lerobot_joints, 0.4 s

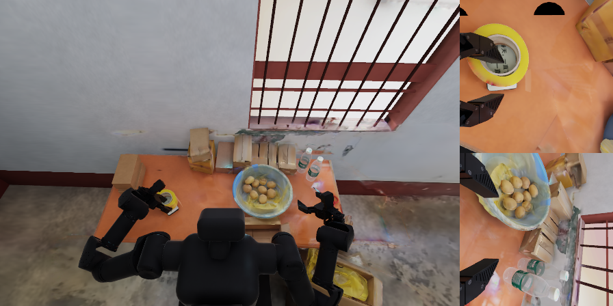R joints 27 -21 -49 -134 -10 52 63, 374 -433 175, 74 35 -58, 41 -91 -3, 108. L joints 12 60 6 -126 5 63 -63, 363 328 69, 20 -31 -93, -81 -59 2, 61. Camera -191 -43 1388, 57 1 -82, 1 -100 -1
{"right_j1.pos": 26.8, "right_j2.pos": -20.9, "right_j3.pos": -48.7, "right_j4.pos": -134.1, "right_j5.pos": -10.2, "right_j6.pos": 52.1, "right_j7.pos": 62.5, "right_grip.pos": 100, "left_j1.pos": 11.7, "left_j2.pos": 59.9, "left_j3.pos": 5.7, "left_j4.pos": -126.5, "left_j5.pos": 4.6, "left_j6.pos": 62.8, "left_j7.pos": -62.8, "left_grip.pos": 57}

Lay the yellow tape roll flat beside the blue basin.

{"right_j1.pos": 26.8, "right_j2.pos": -20.9, "right_j3.pos": -48.7, "right_j4.pos": -134.1, "right_j5.pos": -10.2, "right_j6.pos": 52.1, "right_j7.pos": 62.5, "right_grip.pos": 100, "left_j1.pos": 10.8, "left_j2.pos": 58.1, "left_j3.pos": 3.4, "left_j4.pos": -124.3, "left_j5.pos": 4.0, "left_j6.pos": 60.5, "left_j7.pos": -61.3, "left_grip.pos": 56}
